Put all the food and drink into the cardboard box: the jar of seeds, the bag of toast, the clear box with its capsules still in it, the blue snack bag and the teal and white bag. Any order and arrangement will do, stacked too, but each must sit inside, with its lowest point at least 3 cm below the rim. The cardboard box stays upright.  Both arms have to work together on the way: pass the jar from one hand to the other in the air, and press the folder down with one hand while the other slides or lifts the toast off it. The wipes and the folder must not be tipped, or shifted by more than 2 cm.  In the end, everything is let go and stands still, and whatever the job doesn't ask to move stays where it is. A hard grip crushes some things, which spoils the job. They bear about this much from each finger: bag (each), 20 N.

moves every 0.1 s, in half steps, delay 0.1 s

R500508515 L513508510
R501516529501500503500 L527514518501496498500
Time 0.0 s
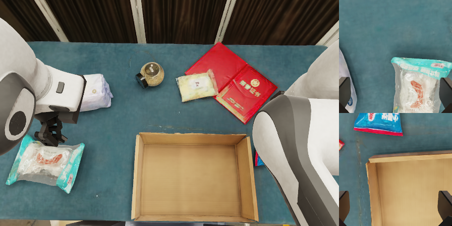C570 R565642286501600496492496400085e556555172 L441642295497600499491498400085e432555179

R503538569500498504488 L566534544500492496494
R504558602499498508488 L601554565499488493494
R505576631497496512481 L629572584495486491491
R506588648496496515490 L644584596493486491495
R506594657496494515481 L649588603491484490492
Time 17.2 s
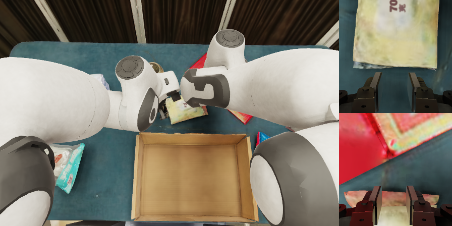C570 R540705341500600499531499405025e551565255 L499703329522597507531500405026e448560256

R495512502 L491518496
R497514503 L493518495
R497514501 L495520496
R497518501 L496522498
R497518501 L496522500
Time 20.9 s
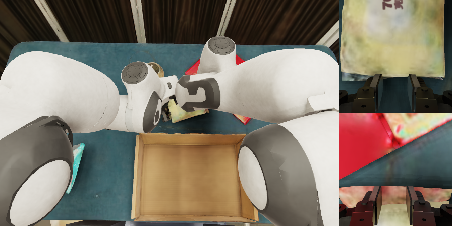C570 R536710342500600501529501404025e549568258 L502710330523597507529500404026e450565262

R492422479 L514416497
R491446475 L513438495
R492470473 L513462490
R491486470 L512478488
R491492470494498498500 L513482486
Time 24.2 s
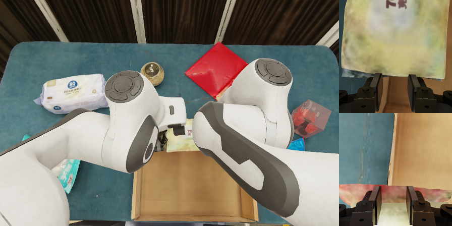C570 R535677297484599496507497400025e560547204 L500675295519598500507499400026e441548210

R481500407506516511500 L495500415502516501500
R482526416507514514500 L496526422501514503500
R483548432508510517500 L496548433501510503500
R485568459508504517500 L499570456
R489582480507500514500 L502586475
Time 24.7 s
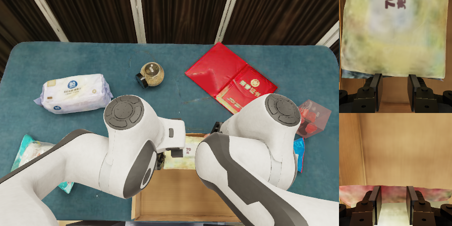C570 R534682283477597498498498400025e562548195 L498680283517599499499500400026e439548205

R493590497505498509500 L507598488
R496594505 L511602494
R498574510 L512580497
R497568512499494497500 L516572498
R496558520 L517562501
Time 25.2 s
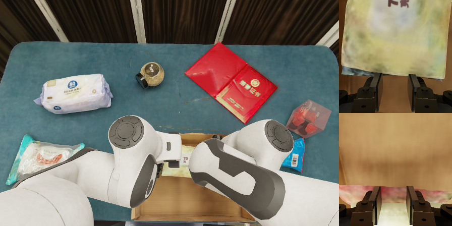C570 R533697279472596500496499400025e560548209 L497695281516599500498500400026e445548218

R494552524 L520554504
R494546524 L522550505
R495532522 L522534505
R495528522 L523530503
R493522521 L522524505
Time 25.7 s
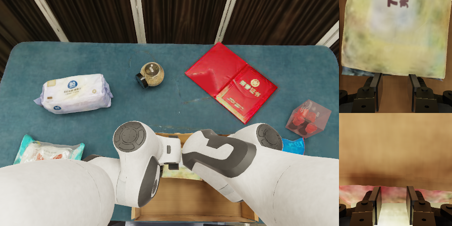C570 R533705279473596499496498400025e554549221 L497703280516599500498500400026e450550229

R491522520504496502500 L523522503
R489522519504496502500 L523524503
R490522518504496502500 L521524502
R490522518504494502500 L520524504
R488518519504494502500 L520520504
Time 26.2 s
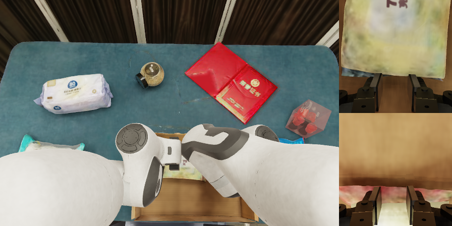C570 R533709279473596500496499400025e550551227 L497707280516599500498500400026e452552234

R488512519504494502500 L519514506
R486506518 L519510506
R484504517 L519506506
R485500515 L519504506
R485500515 L517502505
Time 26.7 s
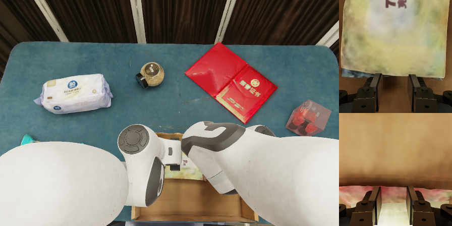C570 R534710280473596500497499400025e548552229 L498709280516599499498500400026e454553237

R486500513 L519502506
R487500510 L518502503
R486500507 L518500503
R487498505 L518500503
R487498505 L518500503
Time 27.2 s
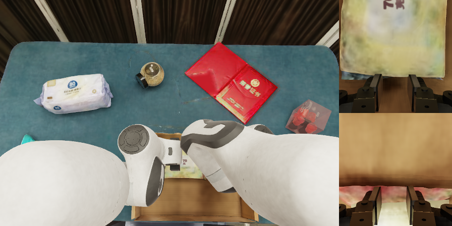C570 R533711281473596500498500400025e548552230 L498709280516599499498500400026e454553237

R487498505 L518500503
R487498505 L518500503
R498498504 L511500505
R509498504 L505500504
R518498503 L498500504
R527498503 L494500504
R527498503 L494500504
R523498501 L494500504
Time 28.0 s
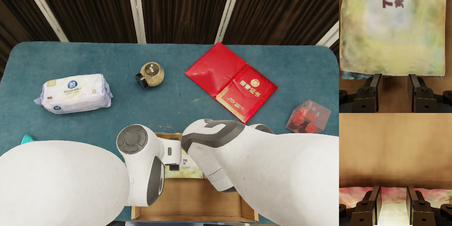C570 R534711281473596501498500400025e548552230 L498709280517599499498500400026e454553237

R521492496 L487494499
R522484490 L483486495
R527464483 L473466486
R532444477 L465446481
R528432475 L464430478
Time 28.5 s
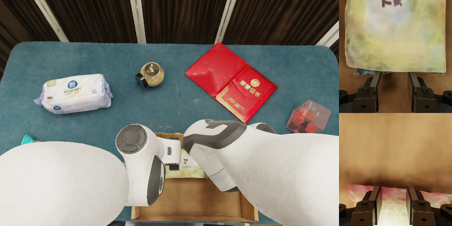C570 R536710281474597500500500400025e550551228 L498708280518598499498500400026e453553235

R519428476499504506500 L465422481
R517404477499506506500 L468388484
R518384477499506506500 L467358486
R537366481502506505500 L466328488502496505500
R556356481503506503500 L461310490504496506500
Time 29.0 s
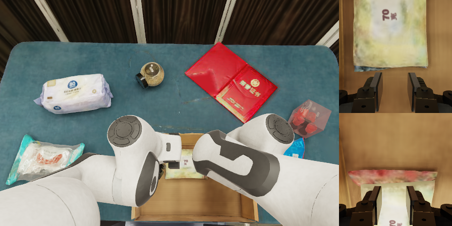C570 R537697281473596498501498400025e560548211 L498692279520598497496498400026e444549215

R589374481503508503500 L467306490505496509500
R615396480500512504500 L479310493502496510500
R634432481496512505500 L532366503497498516500
R645460486493512506500 L581422513492502525500
R652482491492508508500 L624474521485504530495
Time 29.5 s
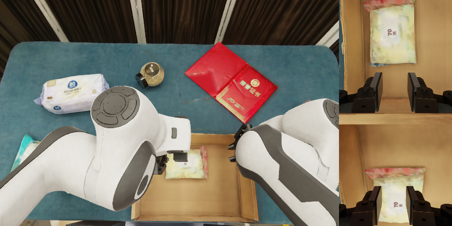C570 R552677282469595500496499400025e565550185 L502659279518598499495500400026e435552187

R655494495491506507500 L652506531478506532495
R658502496489504506500 L665520541473508532495
R660508497487504505500 L670524549471506531500
R662510498487504505500 L672520556472506529500
R663512496485504504500 L675518560474504530500
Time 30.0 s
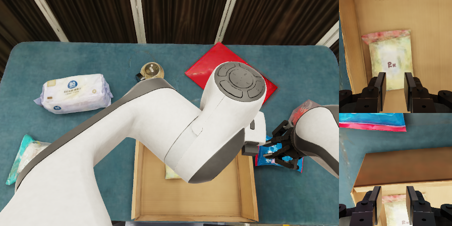C570 R578674283464593500490497401025e566549190 L531655281500600492487492401019e447550212

R664512494485502504500 L675516560474504530495
R664512494485502504500 L677518559476504531495
R664514494484502506500 L668524555478504532495
R621514491487502505500 L629526553486500527500
R619516492488502508500 L627514563493498521500
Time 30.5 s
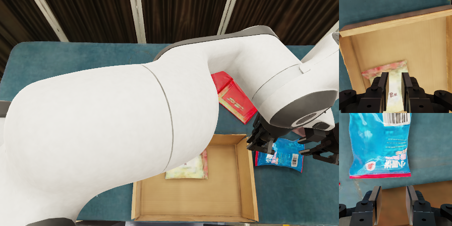C570 R604674285461592498487492401025e570548206 L561658284483596477481474405014e465564250

R580516491491500507500 L598500566497496518500
R593530490490502509500 L561550555500496515500
R610544488489506510500 L536608542503494512500
R612574487490506509500 L512654529505494513500
R608602486491502507500 L499678522506496511500
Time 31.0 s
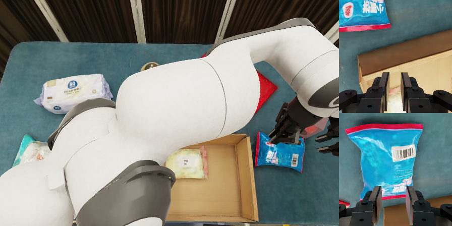C570 R619677287458591496485488402025e574551223 L577667290478594472482468407013e483585261

R580612482491500505500 L496660520507496509500
R554610482492498503500 L492636518509498508500
R537586485493498501500 L490592518510498507500
R528562486 L489558519513500506500
R525534487 L488526519513500506500
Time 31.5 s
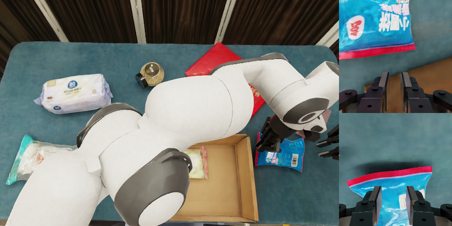C570 R628694287455589492485484402025e579559242 L579695290477592470484466407013e488597266

R525514487 L487506520513500506500
R526504485 L485498520512500507500
R524502484 L483498519512500507500
R523502482 L483498519512500507500
R521504481 L483498519512500507500
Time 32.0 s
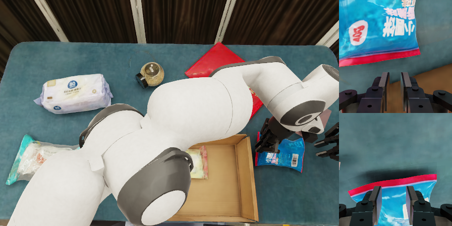C570 R629697288456589491486483402025e580561246 L579698291477593470484466407013e489598266

R518504484 L485498515510500507500
R512504488 L490496509508500506500
R504502495 L492494503505500504500
L494494499
L492494499
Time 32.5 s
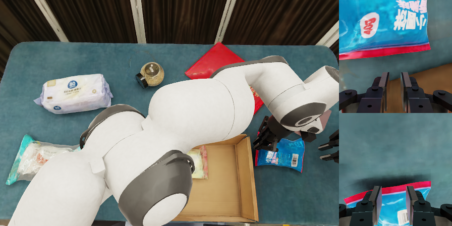C570 R632697285455589492485484402025e582561245 L578698293475594475485471406013e489598265

L492498499
L492500499
L494500498
hold
hold
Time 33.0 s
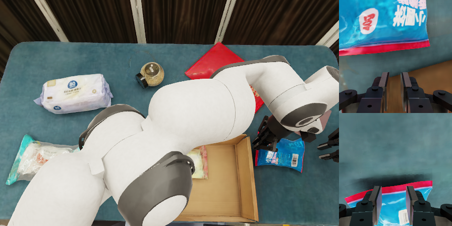C570 R631697286455589492485484402025e582562245 L577698293474593475485471406013e489597265

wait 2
R500506496 L502506501498498495500
R498510495 L503512499498496490500
R496516494 L504518500497494486500
R494520493500498500500 L505520498496494483500
R493516495 L505516493496494485500
R493518497 L507514490494496489500
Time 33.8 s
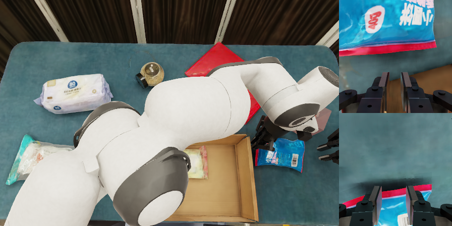C570 R632699285456589491485483403025e582562246 L576700294478594475486472405013e487596266

R492518499 L509514489495496491500
R491520501 L514516488495496491500
R488522502 L515518489495496491500
R490518502 L515514491495496491500
R491520501 L514518493495496491500
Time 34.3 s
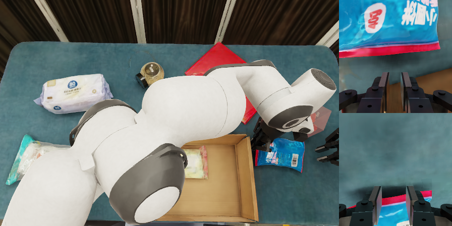C570 R631702284457589490486482403025e582563248 L576703294480595475485472405013e486595267

R491520501 L514520493495496491500
R493522501 L514524493494496493500
R493522501 L515526496494496493500
R493518501 L517524496496496494500
R493518501 L519528497496496494500
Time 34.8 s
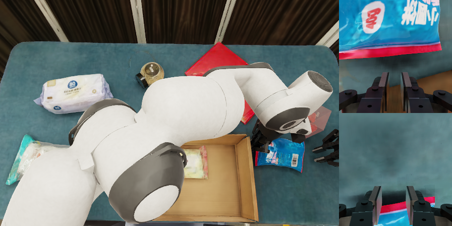C570 R631705284457590490486482403025e583565250 L575704293480595475485472405013e486595267

R495520502 L519530497496496494500
R495520502506502502500 L520534498496496494500
R495522502 L520536498496496494500
R495518502 L520532498496496494500
R497512503 L522528499497498492500
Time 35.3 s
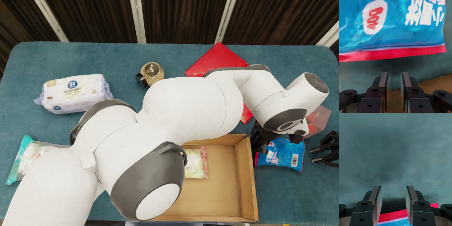C570 R631708284457590490486482403025e584566251 L575707293480595474486471405013e486596268

R496508505 L522522499497498492500
R496504505 L522518499497498492500
R496502505 L520516498496498494500
R498502506 L520516498496498494500
R497502503 L519514497498498495500
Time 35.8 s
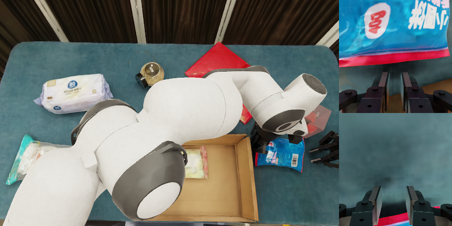C570 R631709284456589490486483403025e584567252 L575709293481595474486471405013e486597268

L516510498
L511504500
L508500501
L505496504
L503496503
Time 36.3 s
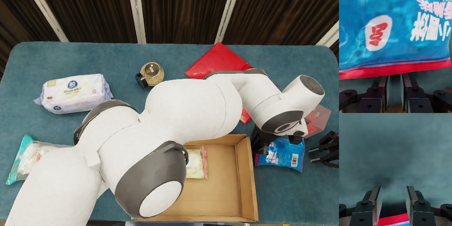C570 R630709285456589492486484402025e585567252 L577710292484595473487471405013e486599268

hold
hold
hold
L496500498
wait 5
R495498502 L504500500499500497500
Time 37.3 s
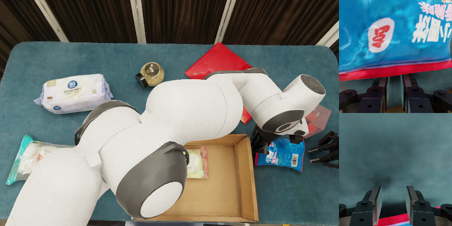C570 R630710284456589492486484402025e585567252 L577710293484595473486471405013e487599268

R488498502 L514500497499498493500
R483498504 L520500498497496488500
R478496506 L528500497496494483500
R476494505 L529502497496494479500
R475492507 L528502497497492477500
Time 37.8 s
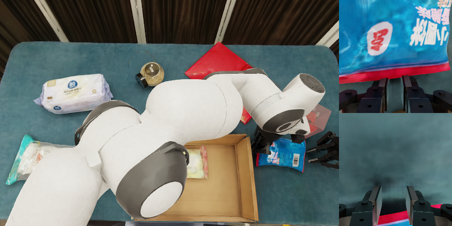C570 R629710284455589492486484402025e584567252 L580710292488595472486470405013e486599268

R476492505 L522502494496492474500
R476490505 L519502491497492472500
R479490504 L513500490497494477500
R479492504 L509496489498496484500
R479490504 L508490486500498489500
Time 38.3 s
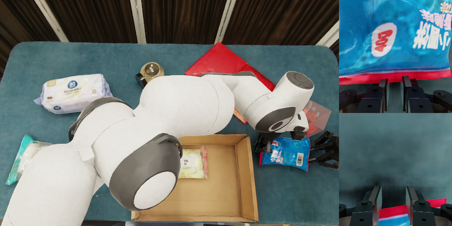C570 R627710285456590492487485402025e583566251 L584711293500595470486470406013e484599271

R481488505 L508486486501498492500
R482480506 L510478487501498494500
R481472505 L510470487501498494500
R481454503 L509450489501498494500
R480438500 L508432491501498494500
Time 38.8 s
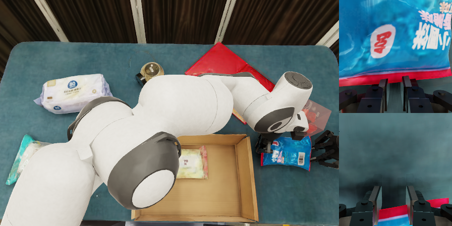C570 R627709286456590493486486402025e583565250 L585711293501595469486470406013e483598271

R478420495 L507412490
R473408493494500504500 L505400489
R469426491494500504500 L502420490
R467448490493500506500 L500446489
R466470488493500506500 L501470487
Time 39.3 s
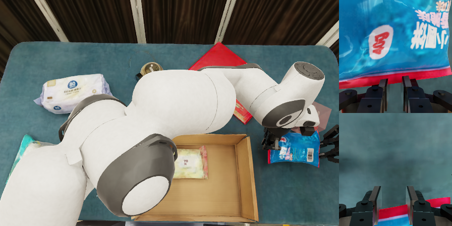C570 R629698287458591495486488402025e581560244 L586699293502595470486470406013e482593269

R466484483491500507500 L502486486
R468490484491500507500 L503490484
R470490485491500507500 L504490486
R472490490493500506500 L507486490
R475490492494500504500 L509484493
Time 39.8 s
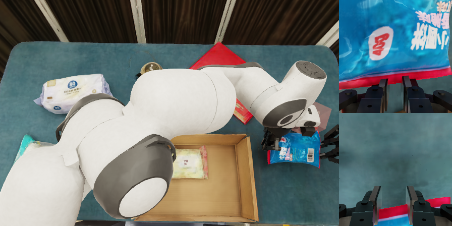C570 R627697286458590494486487402025e580559242 L585698292501595469486470406013e481592269

R477488492494500504500 L509484493502498494500
R477488492494500504500 L511484494
R477490492494500504500 L511484494
R477490492496500505500 L511484494502498494500
R477490492496500505500 L511484494502498494500
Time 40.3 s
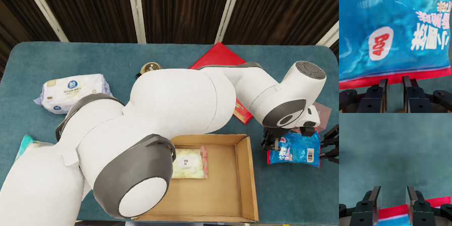C570 R627697286458590494486487402025e580559241 L585698292501595469486470406013e481591269

R477450492496500505500 L511444494502498494500
R477410492496500505500 L511404494502498494500
R473374493 L505368493
R469354496497500503500 L501348494504498495500
R438368487496498500500 L470364485503496497500
R411390475493496497500 L440388472
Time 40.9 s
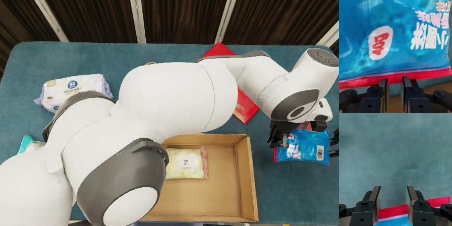C570 R627682286459591493486486402025e577554231 L585683292502595469485469406013e478585266

R386432466490496498500 L416434462502494501500
R372464458490496498500 L402468456
R378484459490496498500 L410490457
R385492459492496499500 L414498457503496499500
R390494462493496497500 L418498458506494496500
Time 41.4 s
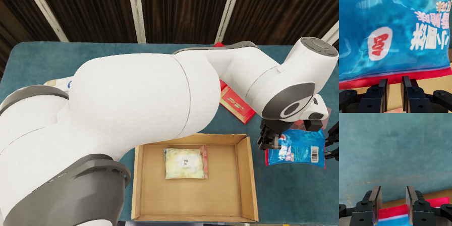C570 R613671281462591487488481402025e571549213 L570672286499594467488467406013e468571260

R400496464493496495500 L424496463506494496500
R398496465494496493500 L422492464507494494500
R396496464494496493500 L417490465509494495500
R403496467496496494500 L422492469509494495500
R401494466496496494500 L420492468508494497500
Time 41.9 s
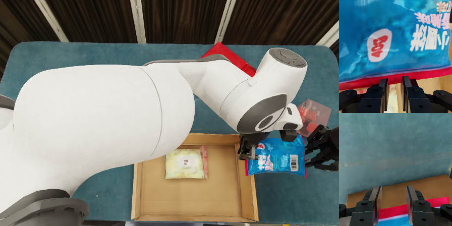C570 R597671276465592481491477403025e568548201 L554672280499594465490465407013e459561251

R400496464497496492500 L418494467508494497500
R408496467497498492500 L424496470510494498500
R404496465497498492500 L419496470511494496500
R402496465495496491500 L417496471511494496500
R408496467495496491500 L420496472510496498500
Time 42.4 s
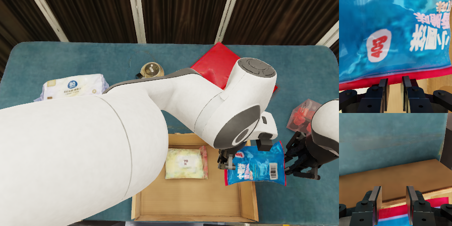C570 R582671271468592477493474404025e564549191 L539672273498593463492463407013e453554238

R406494466495496491500 L416498473512496498500
R404492465495496491500 L414498472511494500500
R410492466496498494500 L418498473509494499500
R406490466495498496500 L413498474509494499500
R400488464495498496500 L407496473508494501500
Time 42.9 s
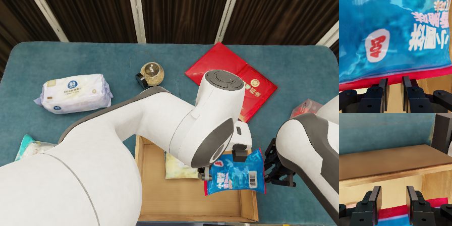C570 R568672265475593473496471404025e562551182 L525672267498593463494463407013e450549222

R403488467494498498500 L411496475508496501500
R401488466494498498500 L409496474508496501500
R399488466494498498500 L406494471508494501500
R408488467494498498500 L414496472506494501500
R409504468495498496500 L415510470506494502500
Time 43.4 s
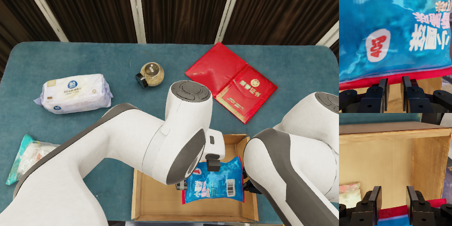C570 R553672260479593470498468405025e562553176 L509672262498593463496463407013e446549206

R409518469495498496500 L418526469506496502500
R425520477 L435528474506496502500
R447542486 L457550484506496501500
R465562496 L476566494507496499500
R478580501 L489586500507496499500
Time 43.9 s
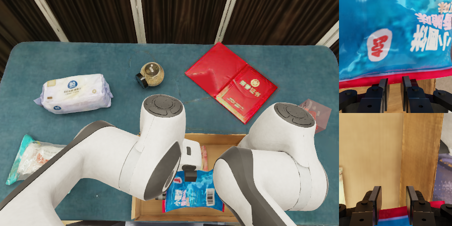C570 R541676255483593467500467406025e563553176 L497676257496593464497464407013e444549198

R483590504 L496600498
R484596506 L502608496
R485592509 L504606495
R486570512 L505582498
R487564510 L506572502
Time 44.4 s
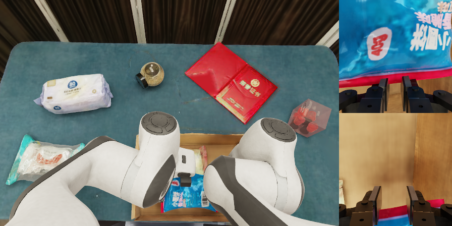C570 R540691254482593468497467405025e562549190 L496691256498594466497466406013e447549209

R487556510 L505562509
R486550512 L505558509
R486544512 L505552509
R486536512 L508546508
R486530513 L508538508
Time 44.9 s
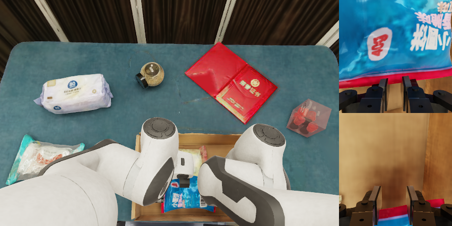C570 R540701254483593468497467406025e559547205 L496701256498594465497465406013e449549223

R487526516 L509532508
R486524518 L511530509
R488522519 L510528511
R488522519 L512528512
R487518520 L512524512
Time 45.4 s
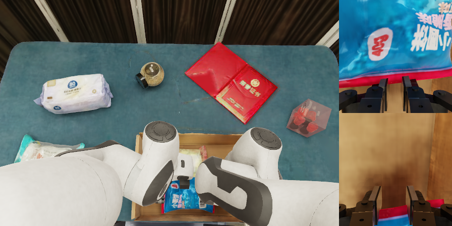C570 R541705253483593467497467406025e558548212 L496705255497594465497465406013e450551230

R487514520 L512518512
R487508520 L512514512
R484506522 L512510514
R484504522 L512508514
R484502522 L511508515
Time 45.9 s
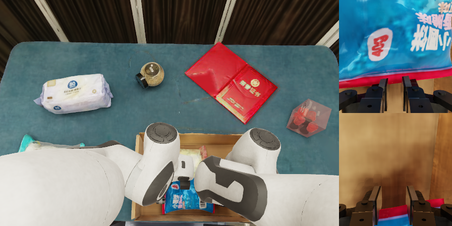C570 R541707253483593467497466406025e557548215 L497707255497593464497464407013e450551233

R484502522 L511508515
R485502520 L511508515
R485502520 L512508514
R485502520 L512508514
R485502520 L512508514
R485502520 L512508514
R485502520 L512508514
R496502520 L503508514
R509502519 L496506515
R518502519 L487506514
R525502517 L481508514
R523502517 L481508509
R519502517 L482508507
